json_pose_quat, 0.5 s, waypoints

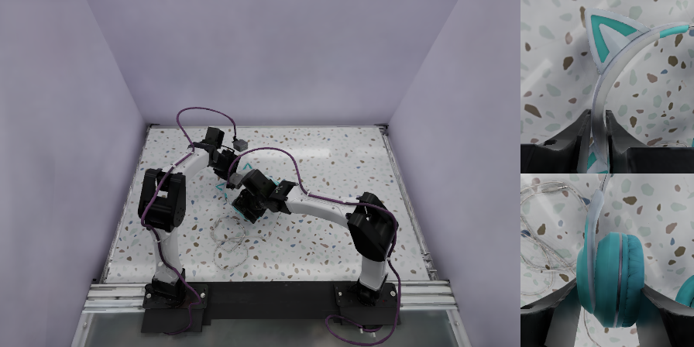R 265 69 97, 32 49 -81, 85 -53 1, 50. L 423 140 67, 27 -48 -83, -69 -70 19, 14. Camera -152 42 965, 55 -1 -83, -1 -100 0
{"right": {"position": [0.265, 0.069, 0.097], "rotation": [0.144, -0.833, -0.462, -0.269], "gripper": 0.050}, "left": {"position": [0.423, 0.140, 0.067], "rotation": [0.186, 0.896, -0.338, 0.219], "gripper": 0.014}}

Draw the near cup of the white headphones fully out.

{"right": {"position": [0.263, 0.067, 0.096], "gripper": 0.077}, "left": {"position": [0.426, 0.144, 0.066], "rotation": [0.184, 0.896, -0.338, 0.220], "gripper": 0.000}}
